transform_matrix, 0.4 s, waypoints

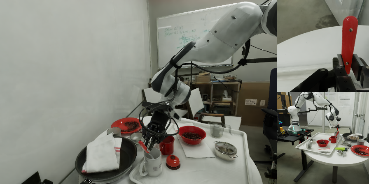R 653 169 161, 5 81 -59, 100 -9 -3, 15. Camera 390 579 527, 56 -79 -24, -83 -56 -7
matrix: 0.078 0.995 0.055 0.653 0.585 -0.090 0.806 0.169 0.807 -0.030 -0.589 0.161; gripper: 0.015

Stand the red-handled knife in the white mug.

matrix: 0.062 0.994 0.087 0.666 0.571 -0.107 0.814 0.169 0.818 -0.001 -0.575 0.149; gripper: 0.000
